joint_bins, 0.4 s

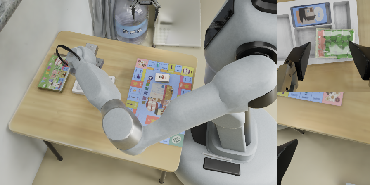R joints -29 19 -10 90 14 3 -83, 382 -323 144, -8 49 -87, 99 17 0, 98. L joints -6 -65 55 -73 -14 35 59, 521 15 60, -2 -30 -95, -100 6 0, 56. Camera 198 638 1101, 11 -50 -86, -98 -21 -1

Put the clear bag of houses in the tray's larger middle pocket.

128 128 128 128 128 128 128 255 126 124 133 138 117 131 118 142
